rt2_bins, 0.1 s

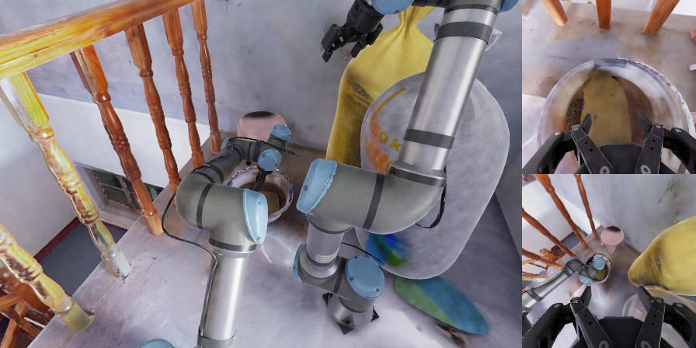R 373 -354 722, 48 3 -88, 3 -100 -2, 87. L 570 -180 119, 17 30 -94, 86 -51 0, 88. Camera -278 136 997, 69 -28 -67, -37 -93 0

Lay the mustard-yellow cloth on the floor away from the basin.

0 128 128 128 128 128 128 1 127 128 129 128 128 128 0
